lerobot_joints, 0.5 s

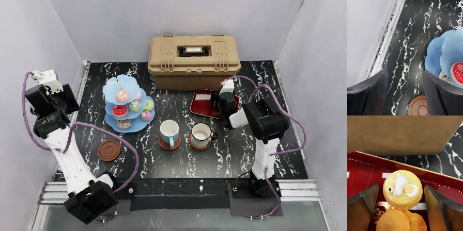R joints 19 115 44 49 17 6, 465 -203 27, 94 0 -35, 0 -100 1, 66. L joints 34 60 67 -38 14 8, 277 443 286, 84 27 -48, 31 -95 1, 49. Camera -184 20 947, 51 2 -86, -1 -100 -3
{"right_j1.pos": 19.0, "right_j2.pos": 114.9, "right_j3.pos": 43.6, "right_j4.pos": 49.2, "right_j5.pos": 16.9, "right_j6.pos": 6.4, "right_grip.pos": 73, "left_j1.pos": 34.3, "left_j2.pos": 59.7, "left_j3.pos": 66.8, "left_j4.pos": -37.6, "left_j5.pos": 14.2, "left_j6.pos": 7.9, "left_grip.pos": 54}

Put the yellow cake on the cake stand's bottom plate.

{"right_j1.pos": 19.0, "right_j2.pos": 114.9, "right_j3.pos": 43.6, "right_j4.pos": 49.2, "right_j5.pos": 16.9, "right_j6.pos": 6.4, "right_grip.pos": 51, "left_j1.pos": 34.3, "left_j2.pos": 59.7, "left_j3.pos": 66.8, "left_j4.pos": -37.6, "left_j5.pos": 14.2, "left_j6.pos": 7.9, "left_grip.pos": 55}
